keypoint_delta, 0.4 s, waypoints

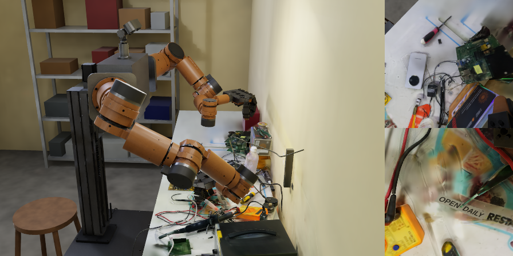R 65 934 1598, 2 100 3, -32 4 -95, 40, tips -95 -78 145, -96 -115 149, -76 -135 144, -37 -90 43, -19 -109 35. L 316 694 2100, 12 99 -2, 20 -1 98, 62, tips -95 72 151, -111 136 155, -87 153 152, -37 90 42, -18 109 35. Camera 951, 0 34 94, 100 0 0

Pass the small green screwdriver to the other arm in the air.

R501504500496501495499500504t500500500i500500500m497499493r499500499l500500499 L499499501501501494503500502t501500500i499501500m499501500r500500500l500500500
